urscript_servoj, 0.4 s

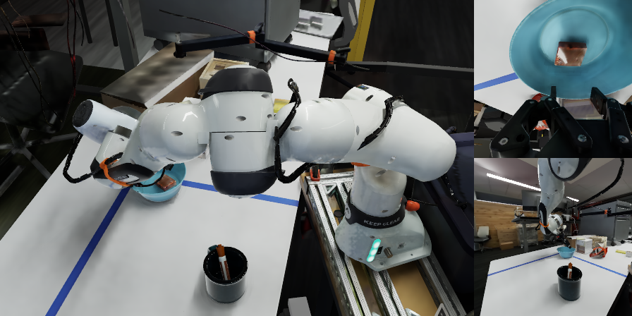R joints 26 67 -58 -101 26 123 100, 345 482 89, 37 -45 -82, 74 67 -3, 56. Camera -671 390 987, 74 -9 -66, -12 -99 0
servoj([0.4506, 1.1608, -1.0202, -1.7542, 0.4614, 2.1552, 1.7501])
rq_move(93)

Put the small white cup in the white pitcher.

servoj([0.4290, 0.8443, -0.9510, -2.1377, 0.5429, 2.5381, 1.2427])
rq_move(91)
